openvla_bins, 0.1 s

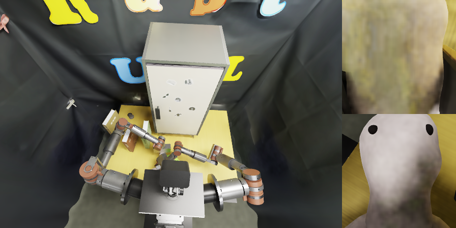R -104 456 1203, -53 64 56, -45 -77 46, 72. L -78 354 1336, -3 59 81, 100 -2 5, 38. Camera 1396, 2 -51 -86

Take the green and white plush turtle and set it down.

128 128 128 128 128 128 255 128 132 133 128 128 128 94
